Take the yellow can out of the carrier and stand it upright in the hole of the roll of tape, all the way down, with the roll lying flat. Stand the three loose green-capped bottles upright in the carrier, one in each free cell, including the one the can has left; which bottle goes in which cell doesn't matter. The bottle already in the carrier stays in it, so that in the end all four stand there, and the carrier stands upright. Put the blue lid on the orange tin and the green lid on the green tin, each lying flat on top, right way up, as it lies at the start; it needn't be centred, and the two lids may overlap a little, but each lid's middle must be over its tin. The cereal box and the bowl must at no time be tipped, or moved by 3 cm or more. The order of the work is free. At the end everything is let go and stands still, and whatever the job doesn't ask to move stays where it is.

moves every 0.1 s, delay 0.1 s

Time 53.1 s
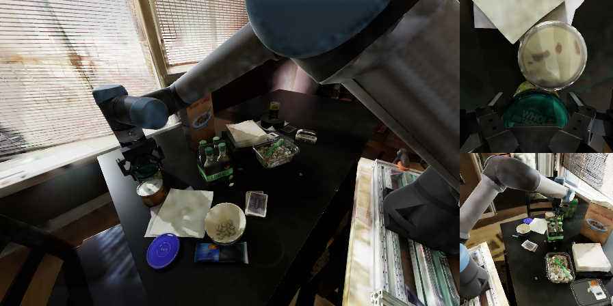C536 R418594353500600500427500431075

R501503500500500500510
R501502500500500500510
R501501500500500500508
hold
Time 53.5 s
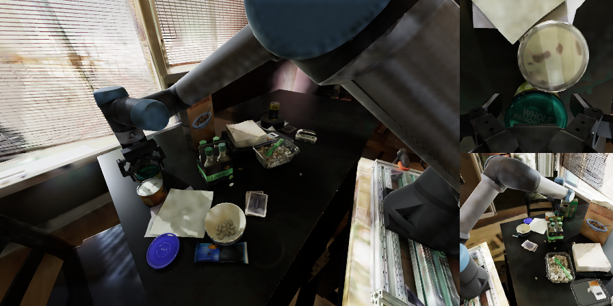C536 R419595353500600500427500431085

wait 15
R500489499
R501480498
R504467494
R507456489500501500500
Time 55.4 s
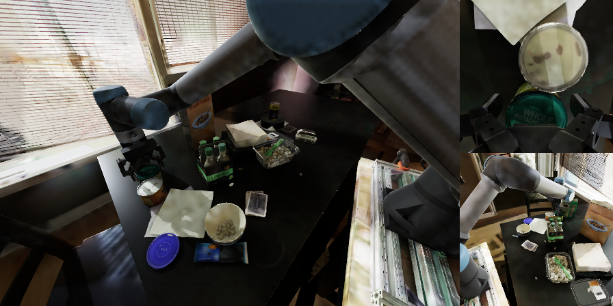C536 R419593353500600500427500431085

R515461474
R521470460500502500500
R531484439
R539495423500503500500
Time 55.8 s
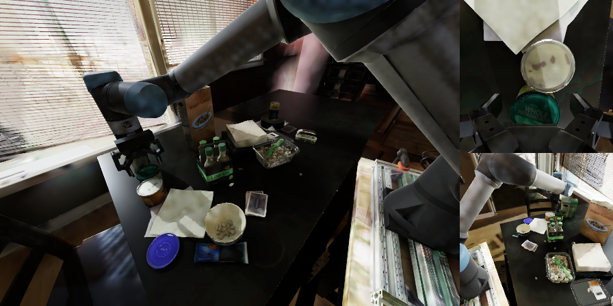C536 R422584348500600500427500432085

R545502410500504500500
R549506402500504500500
R552508398500504500500
R553509396500504500500
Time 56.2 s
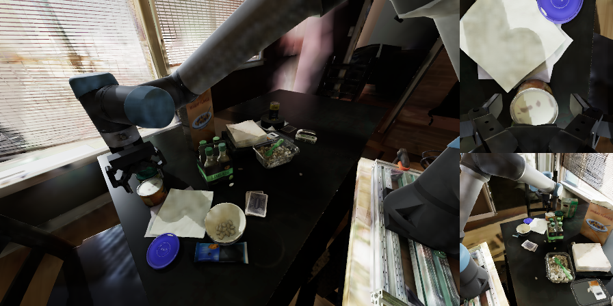C536 R432584329500600500425500434085

R551520401500504500500
R548531406500503500500
R541546421
R535557434500502500500
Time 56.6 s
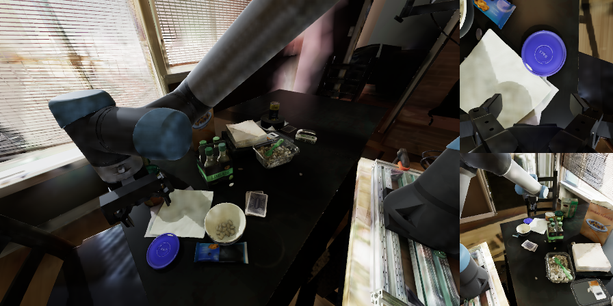C536 R443588305500600500423500436085

R526554451
R520549464
R514536477
R509524486
